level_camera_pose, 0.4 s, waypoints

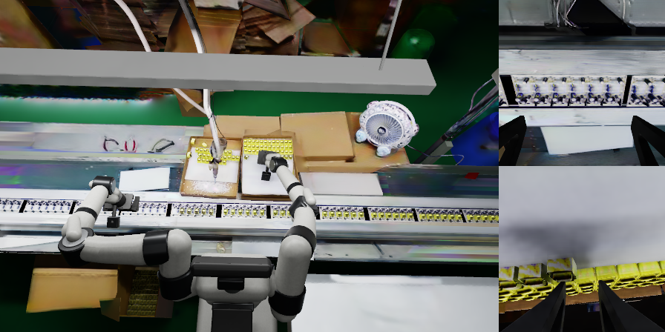R 114 1257 753, -2 77 64, -99 -9 8, 28. L -497 1169 430, -1 100 0, -100 -1 2, 89. Camera 1288, 2 88 48, 100 -2 0
R529814438498577564401491508028 L376792358499600500400499502089

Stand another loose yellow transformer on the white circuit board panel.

R530815433498580560401492508028
